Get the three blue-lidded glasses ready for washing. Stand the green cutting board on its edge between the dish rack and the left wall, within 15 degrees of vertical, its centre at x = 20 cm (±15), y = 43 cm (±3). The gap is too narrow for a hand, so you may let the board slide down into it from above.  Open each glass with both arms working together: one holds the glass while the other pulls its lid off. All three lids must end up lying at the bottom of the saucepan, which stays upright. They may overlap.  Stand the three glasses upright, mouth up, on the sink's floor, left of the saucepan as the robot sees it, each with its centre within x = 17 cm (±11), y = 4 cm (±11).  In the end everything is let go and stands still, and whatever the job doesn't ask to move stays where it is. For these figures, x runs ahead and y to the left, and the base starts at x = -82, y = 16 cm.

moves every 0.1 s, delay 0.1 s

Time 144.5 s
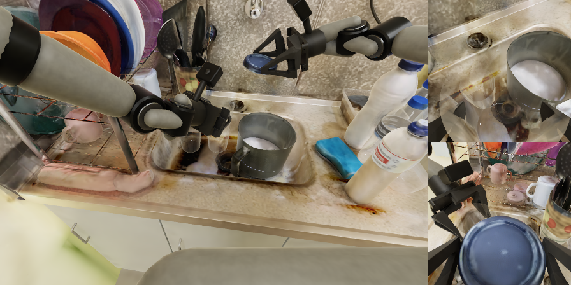C544 R525556374406533493492497600082e598520292 L502586360549555567580501441075e442498280

L499498499
L499498500
hold
hold
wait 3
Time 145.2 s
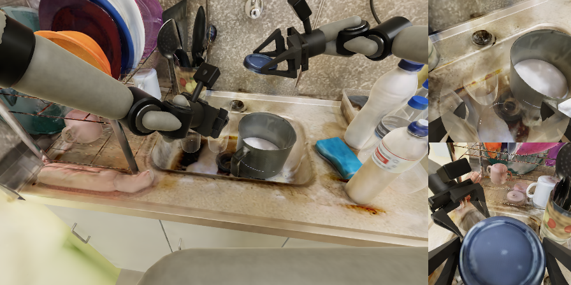C544 R525556374406533493492497600082e598520292 L501585360548555568581501441075e441499280

hold
L498508503500499500490e501505506
L491532511499498500490e502519519
L484563515498499502490e505539533
L482588510496500503490e507555539
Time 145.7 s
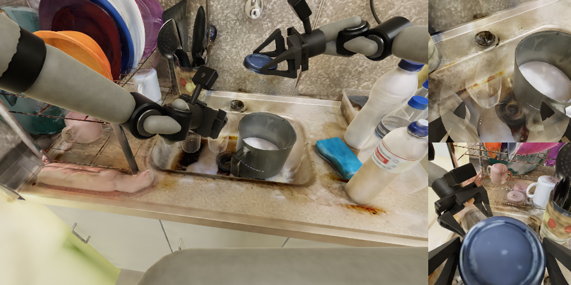C544 R525556374406533493492497600082e598520292 L497594365547554570582502443075e442506285

L492592500496502502490e510561536
L502579494497503500490e511556527
L506552491497503499490e508539516
L505522495e504516506
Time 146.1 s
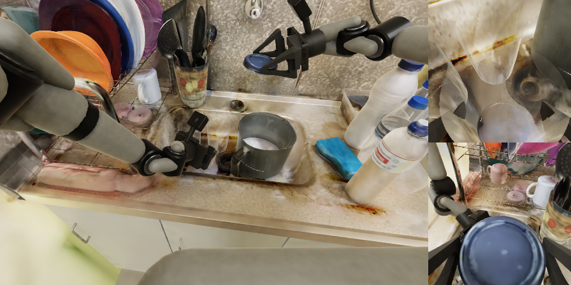C544 R525556374406533493492497600082e598520292 L494624364547557567581501442075e444524296

L504509500e503507503
L504506499
L503503498
L503502498
